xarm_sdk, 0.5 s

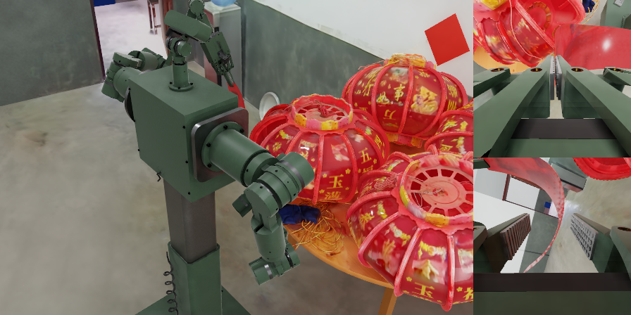R 394 189 319, 40 90 -15, 25 -26 -93, 55. L 528 369 505, 28 -26 -92, -96 -3 -28, 2. Base. Head 0 34. Camera -549 -974 1298, 52 64 -56, 77 -64 0
right.set_servo_cartesian([393.6, 188.8, 319.3, -99.0, -19.3, -20.9])
right.set_gripper_position(546)
left.set_servo_cartesian([528.0, 369.1, 505.1, -163.1, -14.8, -92.4])
left.set_gripper_position(17)
base.move(0.0, 0.0, 0.0)
head.move(0.0, 33.7)

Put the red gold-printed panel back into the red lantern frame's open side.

right.set_servo_cartesian([408.8, 195.4, 317.0, -98.4, -21.8, -19.8])
right.set_gripper_position(560)
left.set_servo_cartesian([528.0, 368.5, 505.4, -163.0, -14.8, -92.4])
left.set_gripper_position(0)
